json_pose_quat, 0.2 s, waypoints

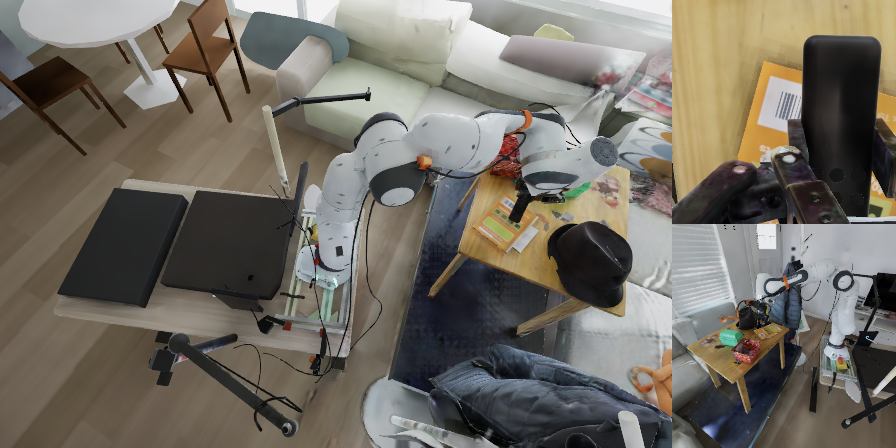R 589 211 643, 5 30 -95, 92 -38 -8, 35. Camera 68 -441 1499, -7 47 -88, 99 15 0
{"arm": {"position": [0.589, 0.211, 0.643], "rotation": [0.115, -0.823, -0.546, -0.104], "gripper": 0.035}}

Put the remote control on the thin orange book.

{"arm": {"position": [0.570, 0.182, 0.631], "rotation": [0.058, -0.874, -0.479, -0.057], "gripper": 0.000}}
